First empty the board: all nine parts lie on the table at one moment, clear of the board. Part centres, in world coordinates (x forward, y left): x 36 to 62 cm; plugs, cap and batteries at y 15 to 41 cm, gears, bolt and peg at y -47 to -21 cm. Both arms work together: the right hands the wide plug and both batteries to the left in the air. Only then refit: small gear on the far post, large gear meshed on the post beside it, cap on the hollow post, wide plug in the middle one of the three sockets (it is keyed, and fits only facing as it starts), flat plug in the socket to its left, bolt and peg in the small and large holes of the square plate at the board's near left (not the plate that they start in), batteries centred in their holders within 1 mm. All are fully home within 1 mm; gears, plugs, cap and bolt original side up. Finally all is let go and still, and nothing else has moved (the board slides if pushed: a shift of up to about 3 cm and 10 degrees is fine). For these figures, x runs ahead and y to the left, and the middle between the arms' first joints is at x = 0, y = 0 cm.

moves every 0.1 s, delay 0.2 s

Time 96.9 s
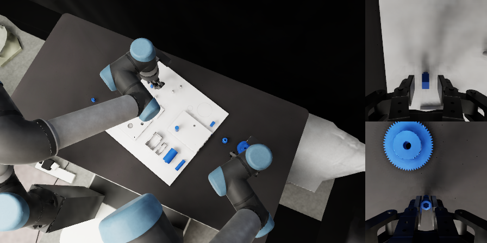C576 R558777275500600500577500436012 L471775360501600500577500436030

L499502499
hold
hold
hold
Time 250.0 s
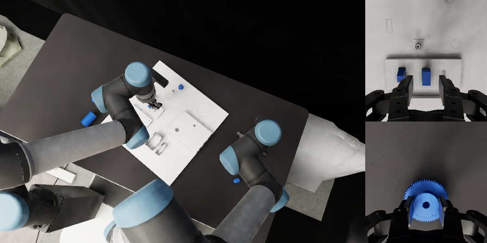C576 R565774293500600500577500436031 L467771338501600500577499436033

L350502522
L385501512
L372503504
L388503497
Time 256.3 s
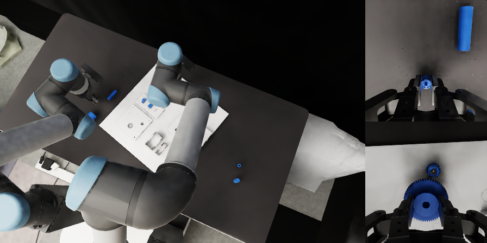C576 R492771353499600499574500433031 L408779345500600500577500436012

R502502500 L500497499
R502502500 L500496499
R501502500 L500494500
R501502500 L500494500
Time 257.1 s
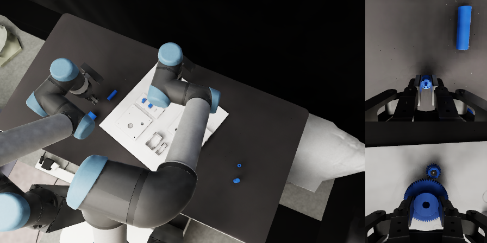C576 R492772353499600499574500433031 L408778344500600500577500436012

R500501499 L500495501
L500494501
L500494501
L500494500
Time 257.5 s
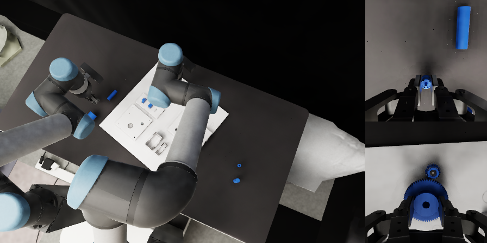C576 R492772353499600499574500432031 L408777344500600500577500436012

R500501500 L500494500
L500495500
L500495501
L500495501
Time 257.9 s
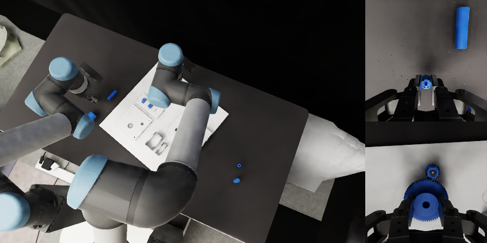C576 R492772353499600499574500432031 L408776344500600500577500436012

L500495501
L500495501
L500496500
L500497500
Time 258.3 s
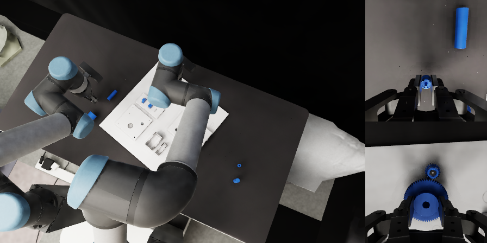C576 R492773353499600499574500432031 L408776344500600500577500436012

L500497500
L500498500
hold
hold
hold
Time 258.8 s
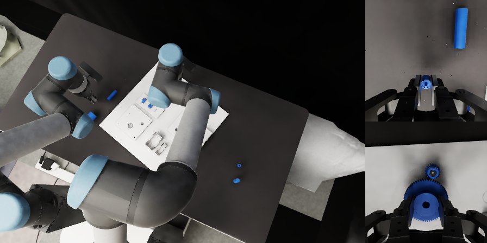C576 R492773353499600499574500432031 L408775344500600500577500436012

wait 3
R500501500
R500502500
R500503500500499500490
R500504500
R500503500
R500503500
R500502500
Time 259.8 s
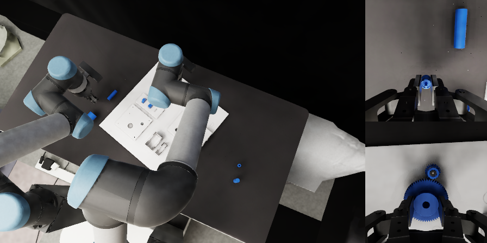C576 R492773353499600499574500433031 L408775344500600500577500436012

hold
R500502500
hold
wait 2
R500501500
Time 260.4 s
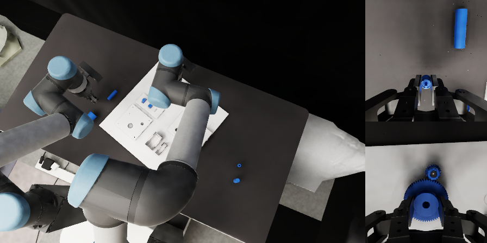C576 R492774353499600499574500433031 L408775344500600500577500436012

hold
R500501500
hold
R500501500
R500502500
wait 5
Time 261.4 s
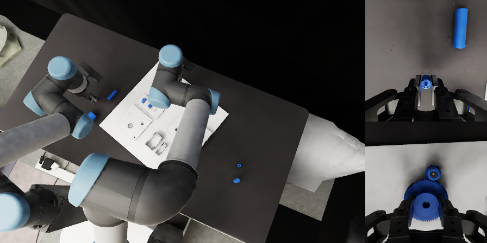C576 R492775353499600499574500433031 L408775344500600500577500436012

R500501500
R500502500
hold
R500502500
R500503500
R500503500
R500503500
R500503500
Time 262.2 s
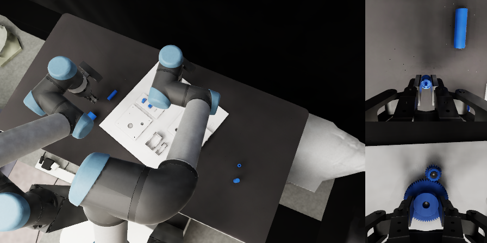C576 R492776353499600499574500433031 L408775344500600500577500436012

R500503500
R500502500
R500502500
R500502499
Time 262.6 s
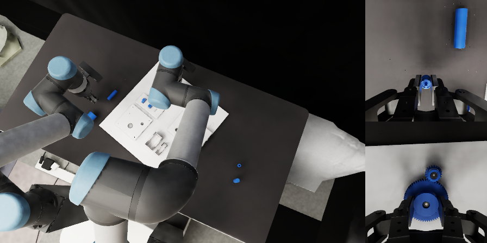C576 R492776353499600499574500433031 L408775344500600500577500436012

R500502499
R500502499
R500502499
R500502499
R500502499
R500502499
R500502499
R500502499
R500502499
R500502499
R500502499
R500502499
R500502499500500500514
R500502499500500500509
R500502499500500500509
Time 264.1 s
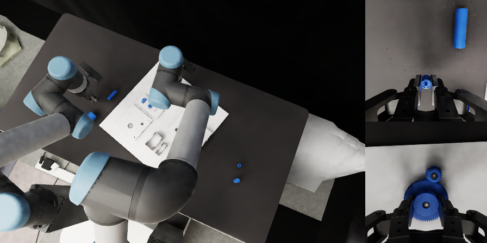C576 R492776354499600499574500433031 L408775344500600500577500436012

R500502499500500500509
R500496499500500500509
R500489499
R500484500
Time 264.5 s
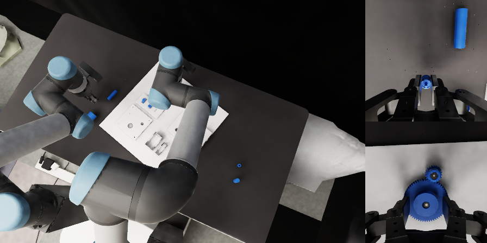C576 R492777353499600499574500433040 L408775344500600500577500436012

R500484500
R500486501
R500489501
R500491502
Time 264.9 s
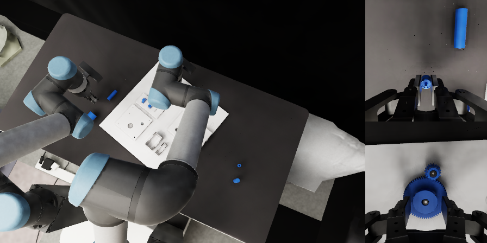C576 R492775353499600499574500433040 L408775344500600500577500436012

R500493502
R500495501
R500497501
hold
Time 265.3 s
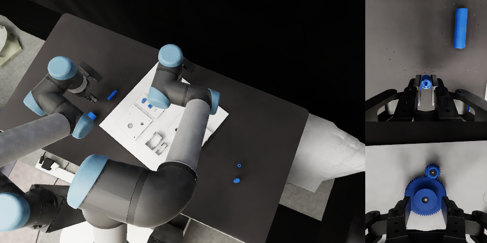C576 R492773353499600499574500433040 L408775344500600500577500436012

hold
hold
R500502500
R500502500
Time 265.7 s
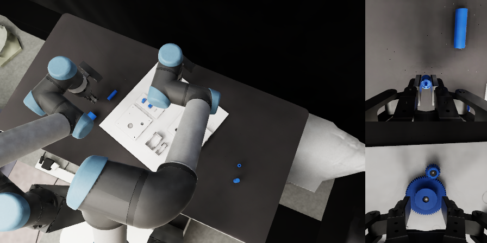C576 R492772353499600500574501433040 L408775344500600500577500436012

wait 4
R509501495
R532500483
R564498463
R599495437500499500500
R587494443
R605493420
R578494437
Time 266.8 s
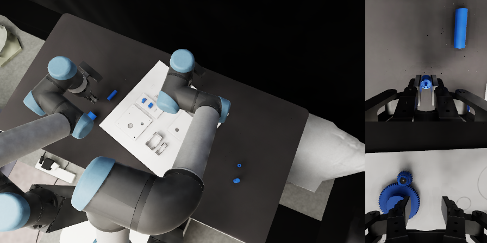C576 R508772344499600499575500433040 L408775344500600500577500436012

R592494413500498500500
R599495389
R580496405
R580497387501498499500
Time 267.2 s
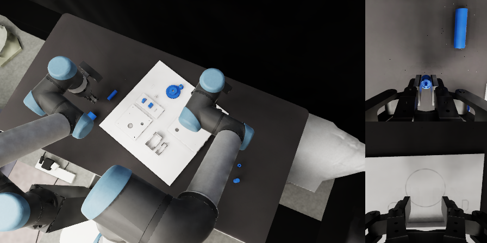C576 R530771326499600499575500434040 L408775344500600500577500436012

R555498415
R553500403
R546501398
R539502399
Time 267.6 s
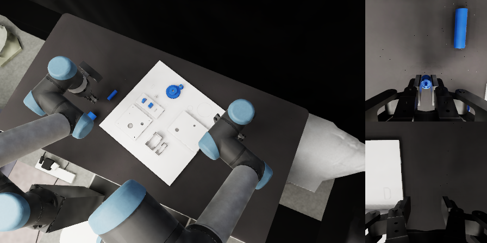C576 R547771303499600500576500435040 L408775344500600500577500436012

R529502415
R518501441
R510500464
R505499481
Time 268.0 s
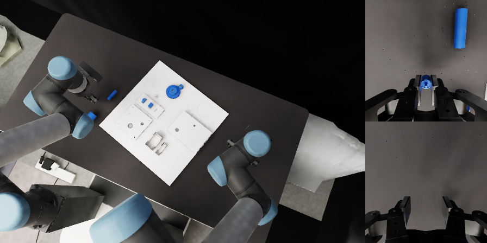C576 R556772281499600500577500436040 L408775344500600500577500436012

R502499490
R501499495
R500499497
hold
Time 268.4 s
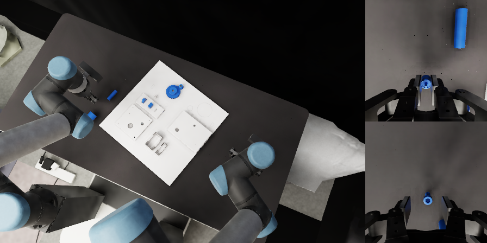C576 R558772276499600500577500436040 L408775344500600500577500436012

hold
hold
hold
hold
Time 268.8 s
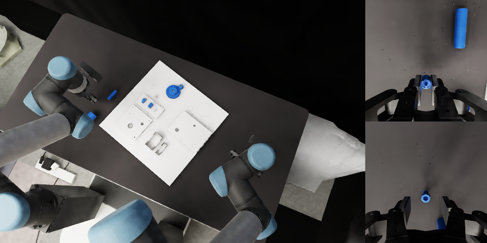C576 R558771275500600500576500436040 L408775344500600500577500436012

R500506501
R500516501
R500522501
R500520500
R499515500
R499510500
R499506500
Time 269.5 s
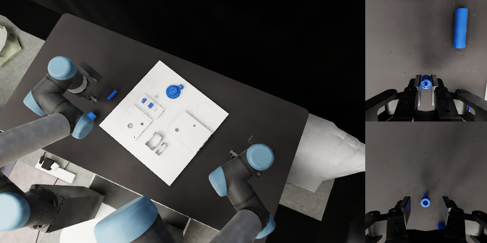C576 R558775276500600500576500436040 L408775344500600500577500436012

R499504500
R499503500
R499503500
R499502500
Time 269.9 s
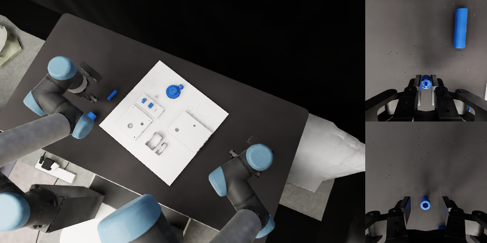C576 R558776276500600500576500436040 L408775344500600500577500436012

hold
hold
hold
L514498505
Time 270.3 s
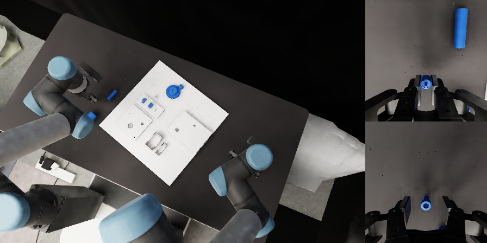C576 R558777276500600500577500436040 L408775344500600500577500436012

L550493514
L600488522
L651483522
L633486517
L601490509
L613490500
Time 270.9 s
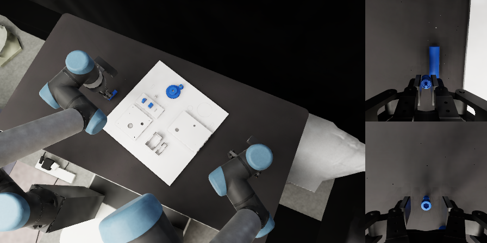C576 R558777276500600500577500436040 L432772350500600500577500436012

L622490492
L603492491
L591494488
L560497490
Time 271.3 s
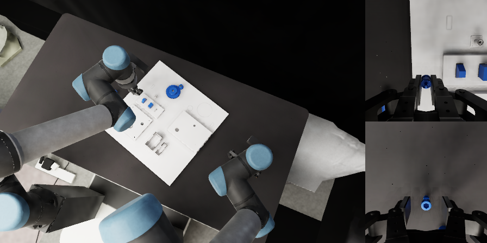C576 R558777276500600500577500436040 L459769350500600500577500436012

L537499493
L520500496
L510501498
L504501499
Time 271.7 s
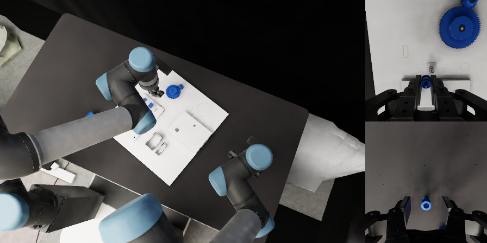C576 R558777276500600500577500436040 L473768348500600500577500436012

hold
L498501500
L496501501
L496501501
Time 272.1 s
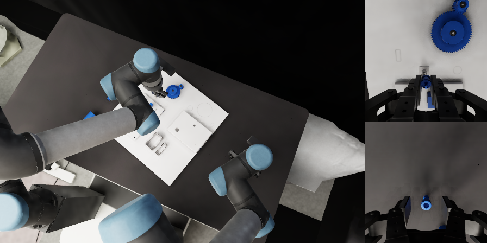C576 R558777276500600500577500436040 L475768347500600500577500436012

L497501501
L497500501
L498499501
hold
hold
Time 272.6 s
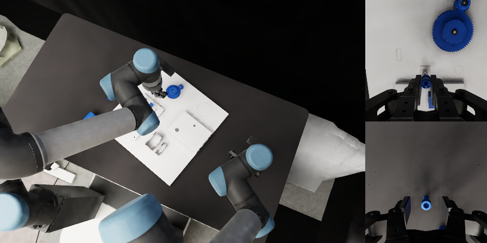C576 R558777276500600500577500436040 L474768347500600500577500436012

hold
hold
hold
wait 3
R500500500500499500461 L500505500
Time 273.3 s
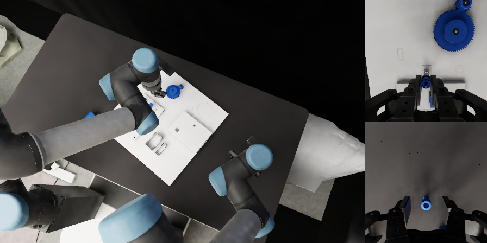C576 R558777276500600500577500436040 L474768348500600500577500436012

R500500500500499500461 L500510500
R500500500500499500461 L500514500
L500517499
R500500500500500500469 L499515499
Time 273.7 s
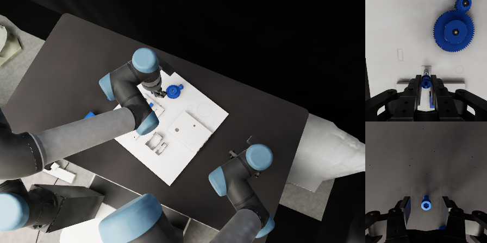C576 R558777276500600500577500436032 L474769348500600500577500436012

R500500500500500500483 L499514499
R500500500500500500489 L499512499
R500500500500500500489 L499510499
R500500500500500500489 L499509499
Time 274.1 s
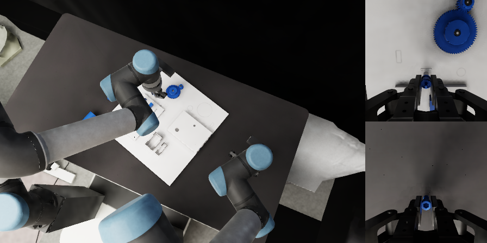C576 R558777276500600500577500436012 L474771348501600501577500436012

L499507499
L499507499
R500498500 L499506499
R500496500 L499506499
